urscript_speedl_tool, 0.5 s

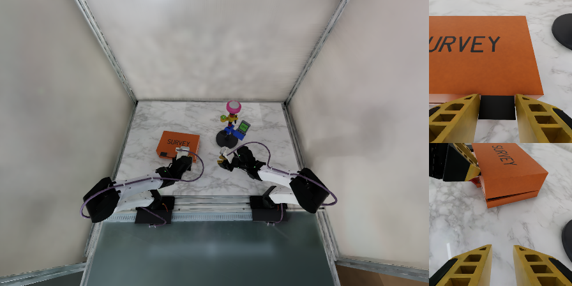R 49 865 390, -79 50 36, 42 0 91, 22. L -144 874 412, 11 56 82, 99 0 -13, 36. Camera 969, 2 87 50, 100 -2 0

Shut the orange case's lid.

speedl(in_tool([0.000, 0.000, 0.000, 0.00, 0.00, 0.00]), a=5) # right
rq_move(196) # right
speedl(in_tool([-0.035, -0.003, 0.006, 0.01, 0.02, 0.02]), a=5) # left
rq_move(164) # left
